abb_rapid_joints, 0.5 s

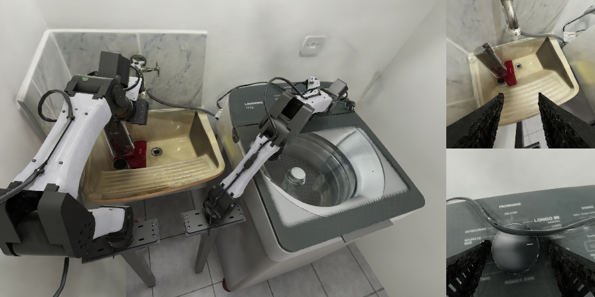R joints -65 130 117 -36 -48 -36, 359 -601 369, 86 -8 -51, -13 -99 -6, 89. L joints -17 64 68 -57 1 0, 277 58 429, 58 -20 -79, -31 -95 1, 56. Camera -255 15 904, 58 -30 -76, -29 -94 15
T_ROB_R: MoveAbsJ [-64.7,129.7,116.6,-35.6,-48.0,-36.1], vmax, fine, tool0;
T_ROB_R: g_MoveTo 89.1;
T_ROB_L: MoveAbsJ [-17.4,63.7,68.5,-57.1,0.9,-0.2], vmax, fine, tool0;
T_ROB_L: g_MoveTo 55.8;

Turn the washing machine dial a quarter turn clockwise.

T_ROB_R: MoveAbsJ [-64.7,129.0,116.1,-34.9,-47.9,-36.0], vmax, fine, tool0;
T_ROB_R: g_MoveTo 52.0;
T_ROB_L: MoveAbsJ [-17.4,63.7,68.5,-57.4,0.9,-0.2], vmax, fine, tool0;
T_ROB_L: g_MoveTo 56.4;
